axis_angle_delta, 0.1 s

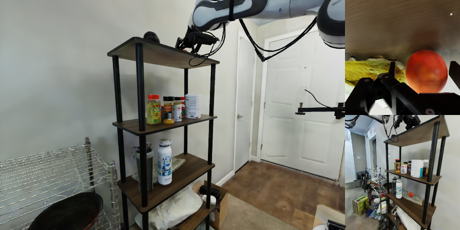R 744 -72 721, 74 -27 -62, 34 94 -1, 76. Camera 128 552 504, 75 -64 -16, -65 -76 0

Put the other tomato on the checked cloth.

position: 0.6 0.0 0.0; rotation: 0.16 -0.64 0.75 0.7; gripper: 7.6
